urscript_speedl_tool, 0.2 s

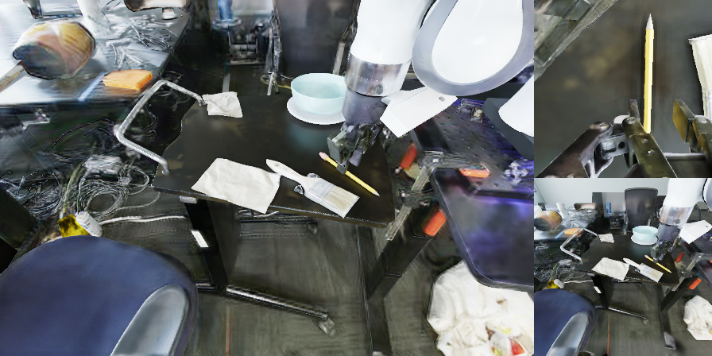R 165 352 399, 0 100 1, -81 1 -59, 37. Camera 386, -1 70 71, 100 1 0

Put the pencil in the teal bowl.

speedl(in_tool([-0.001, 0.000, 0.027, -0.02, 0.02, -0.02]), a=5)
rq_move(149)
